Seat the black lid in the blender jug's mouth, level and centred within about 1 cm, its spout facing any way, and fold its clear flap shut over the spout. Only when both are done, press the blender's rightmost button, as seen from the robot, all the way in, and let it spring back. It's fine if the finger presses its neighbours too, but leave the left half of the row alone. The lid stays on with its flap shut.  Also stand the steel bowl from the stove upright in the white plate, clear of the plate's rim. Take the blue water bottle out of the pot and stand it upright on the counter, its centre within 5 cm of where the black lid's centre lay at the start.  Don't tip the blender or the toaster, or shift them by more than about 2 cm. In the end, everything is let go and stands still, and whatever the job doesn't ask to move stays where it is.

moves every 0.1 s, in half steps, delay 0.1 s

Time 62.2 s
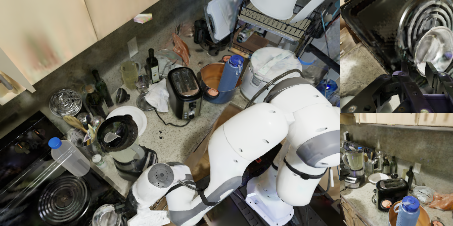C557 R458722283460591487414458472031e577602313

R478514504
R482510503
R484510502
R486510502
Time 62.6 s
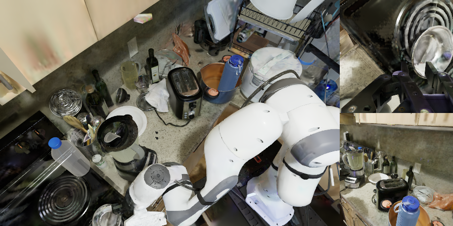C557 R457723283460591488413459472031e575603314

R490508503
R494506502
hold
hold
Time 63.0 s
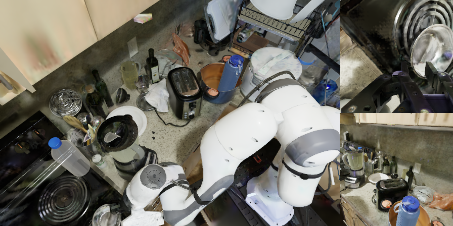C557 R455724283461591488413459472031e573603314

R504498499
R504496499
R504496501
R502498501
R502498501
R502498501
R502496501
R502498501
R502498501
R502498501
R502498501
R502498501
R502498501
R502498501
R504498501
R504500501
R504500501
